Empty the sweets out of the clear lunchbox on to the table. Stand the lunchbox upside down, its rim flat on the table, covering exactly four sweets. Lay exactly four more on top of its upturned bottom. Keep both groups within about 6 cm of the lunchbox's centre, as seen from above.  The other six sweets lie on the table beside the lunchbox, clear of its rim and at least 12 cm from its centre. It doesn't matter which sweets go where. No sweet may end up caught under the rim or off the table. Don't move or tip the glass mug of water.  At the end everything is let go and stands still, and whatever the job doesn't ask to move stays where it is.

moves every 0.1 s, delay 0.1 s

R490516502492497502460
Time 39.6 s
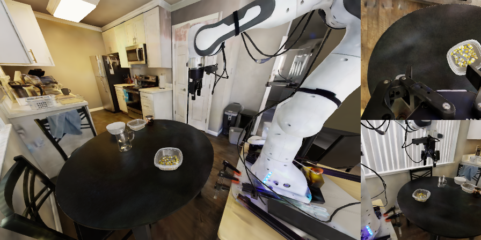C523 R524539421505600506453508412088e614453348

R479531504484494504460
R466551508475491507460
R456563514468489508460
R449570518466488508465
R445573520465487509475
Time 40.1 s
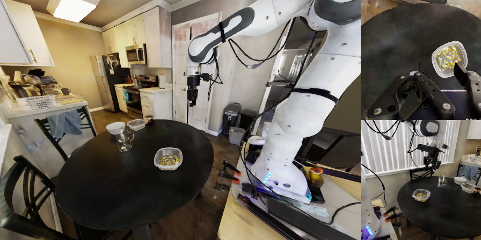C523 R516555421497598478462479410045e602455359

R445575519466487508485
R447574518467487509494
R449574518468488509500
R451573519469489510500
R451573518469490511500
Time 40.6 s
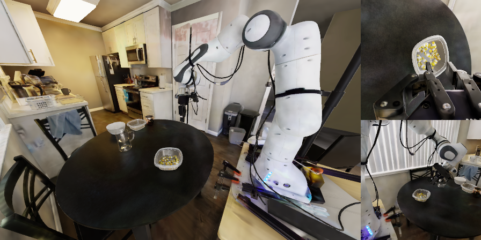C523 R500584424493581441477442422030e575471385

R451573518469491511500
R457572512471492511500
R463572507473493510500
R472562500478495509500
R479552496482496508500
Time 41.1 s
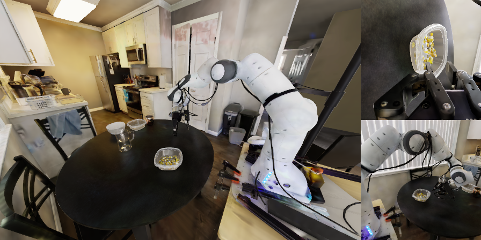C523 R488614423492554416490416447030e560504407

R485530498488497506500
R488510503493498505500
R490496506497499504500
R492490508498499503500
R494489506498500503500
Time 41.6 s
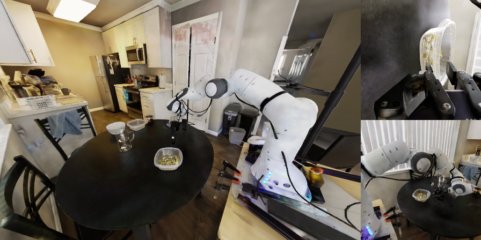C523 R486620422492548413494412452030e558520412

R496492504
R497496503
hold
hold
hold
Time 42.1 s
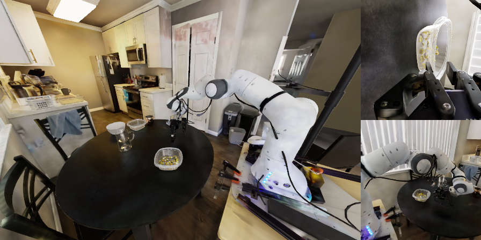C523 R485619424491546412495411454030e558521412

hold
hold
hold
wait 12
R500504491501500499508
R499509482501500499508
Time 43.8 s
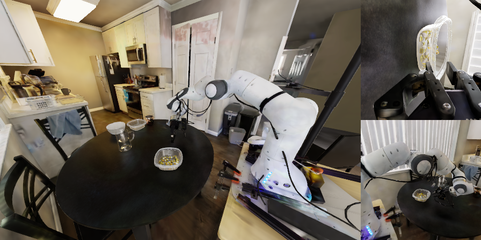C523 R485619423491546412495411454035e558521412

R498513476501500499506
R497515473
R497515475
R498513478
R499512482
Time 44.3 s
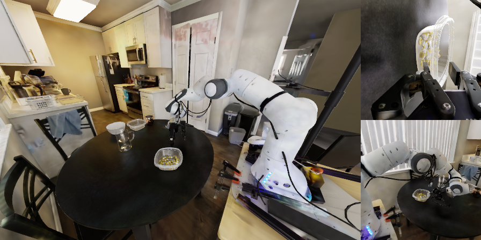C523 R484623415493546411494411455038e556520411

R499511484
R499511487
R499510488
R499507492
R499505495
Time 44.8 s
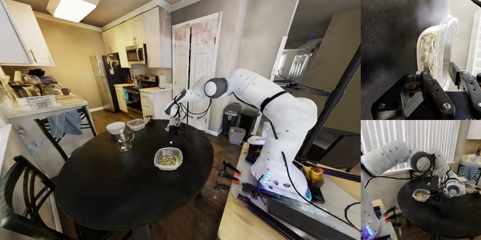C523 R484627411492546411493411455038e556519409

R499503497
R498502498
R498502498
R498503498
R499502498
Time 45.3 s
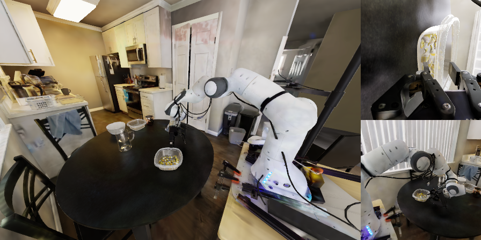C523 R484627411492546412494411454038e555518409

R500502498
hold
hold
hold
hold
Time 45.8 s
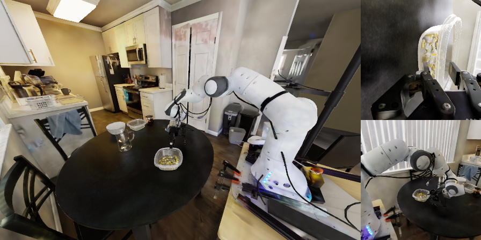C523 R484627410491547412495412453038e556517409

hold
R499500501500500500462
R499500501500500500462
R499499501500500500466
R500499501500500500476
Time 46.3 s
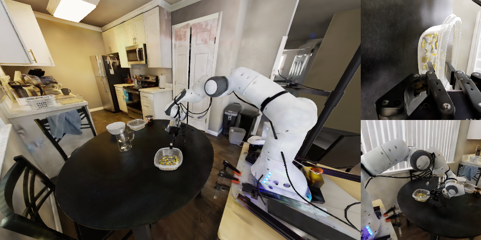C523 R484627410491547412495412453012e556517409

R500499501500500500485
R500499500500500500491
R500499500499500500491
R500499500499500500491
hold
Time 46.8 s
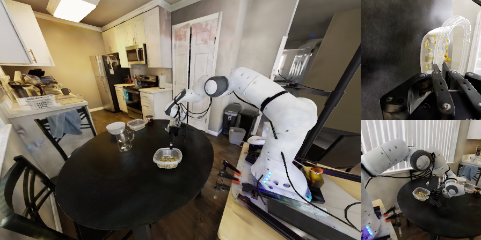C523 R484627410491547412495412453009e556516409

hold
R500483498499501499491
R499467496498502498491
R496460483495510492491
R493459470491519485491
R491467455487527479491
R491477447486532475491
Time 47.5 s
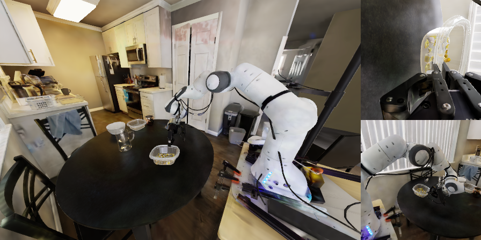C523 R479616403480540411478409464009e557507406

R492484442484534472491
R493487440483534471491
R494488440482534471491
R493488441480533471491
R493489441478533472491
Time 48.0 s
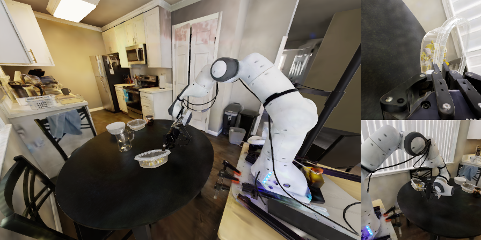C523 R472613385455530416446416499009e559496401

R493490442476532473491
R492491443475532474491
R492492443474531475491
R491493443473530476491
R491493443471529477491
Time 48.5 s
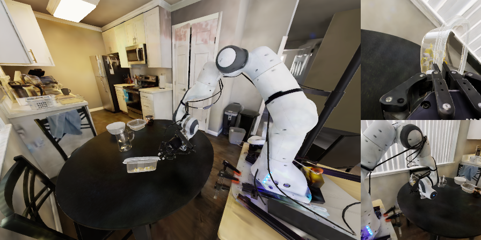C523 R466610363430520432436440548009e559489395

R490494444470529479491
R489495445470528480491
R490496451473525482491
R491497457475521485491
R501497496477516486491
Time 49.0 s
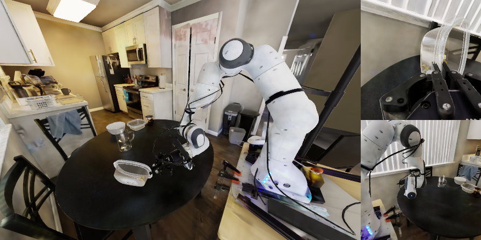C523 R462609342412517456453478585009e558486392

R511497533476512487491
R510497543481509491491
R507495538487506494491
R519492546490504496491
R530490557490504497491
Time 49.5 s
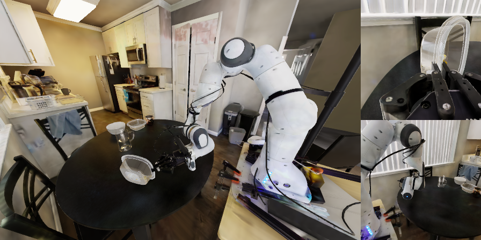C523 R465610356409519463462497593009e562485395

R527489549491503498491
R519488535492502499491
R524488540492502499491
R531489552492503499491
R541489572493504499491
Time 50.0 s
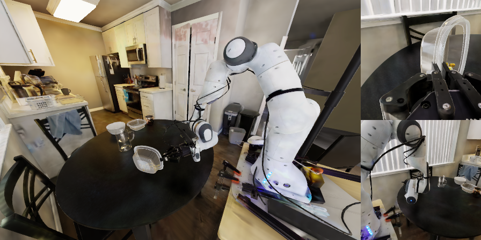C523 R474610372408519467467503594009e569483399

R548488586493506500491
R549488588492507500491
R547488585491507499491
R531489555491504499491
R514489529491501499491
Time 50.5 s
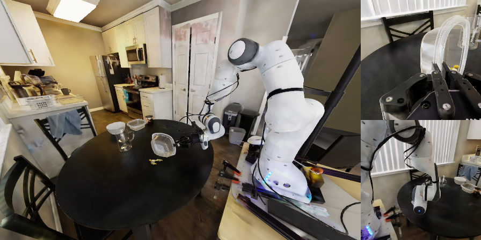C523 R492608405405519477478508597009e580480404

R515490535491500500491
R524491553491501500491
R522492551491502500491
R517493539492502500491
R518493541489502499491
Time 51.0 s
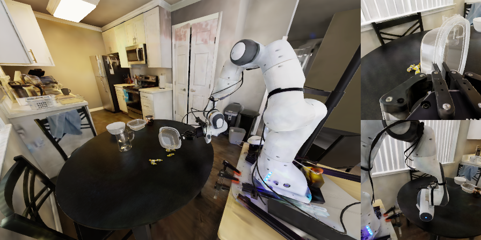C523 R499606421404518481483514598009e586480406

R522493550487502498491
R522492559483503498491
R522491563480504498491
R514488554474505497491
R506487545469504496491
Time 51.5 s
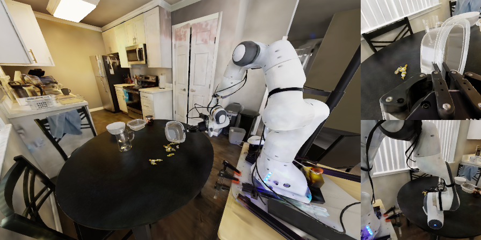C523 R507603441403519485492531595009e590480408

R500492527475501497491
R497496513483499498491
R498501504490498499491
R499503500493498500491
R500504499495497500491
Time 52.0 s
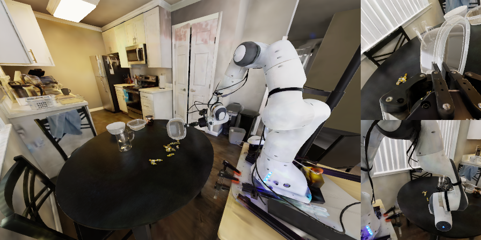C523 R507600448403518486496548588009e592480409

R500503499495497500491
R500503500496498500491
R500502502
R500501502
hold
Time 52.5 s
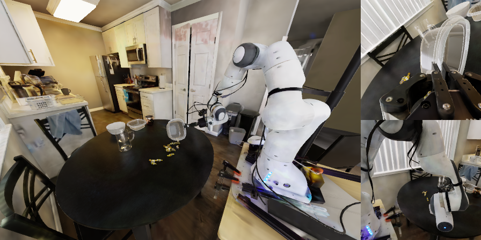C523 R507601447403518483494552586009e592481410

hold
hold
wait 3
R510501495512496502491
R520503491523493504491
R532506487536489506491
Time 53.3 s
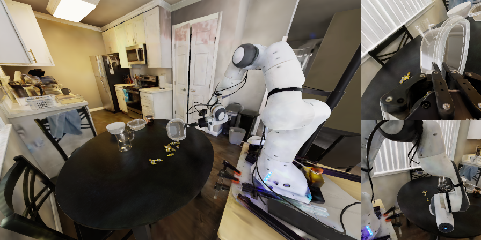C523 R508601446404518481491545589009e593482411

R540507484544487508491
R544509481549485508491
R544509480551484509491
R542509481552483509491
R541509482552481508491
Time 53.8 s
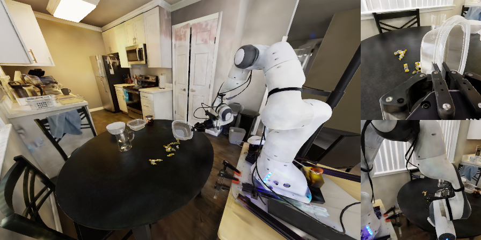C523 R524606442406523473471490595009e596481411

R540509483552480508491
R539508484552480507491
R538509486552479506491
R538510487552478505491
R536510488551476504491
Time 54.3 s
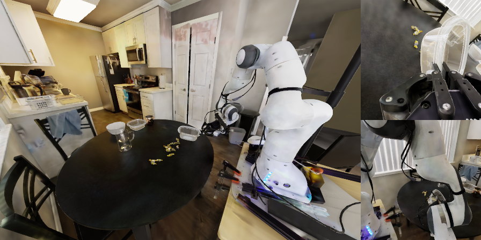C523 R539611437412533466453436561009e599480411

R535509488550474503491
R534509489550473503491
R533508489550472503491
R528515490543476502491
R523523491535480501491
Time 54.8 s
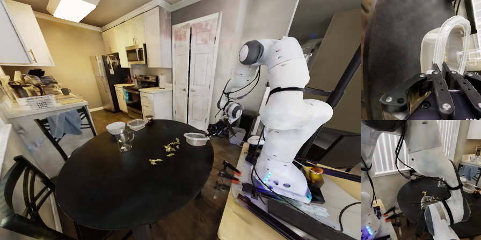C523 R552617435422551464446416495009e600477408

R514529492524487500491
R508533493515491500491
R502527495509495500491
R499520497506497500491
R496512501505498500491
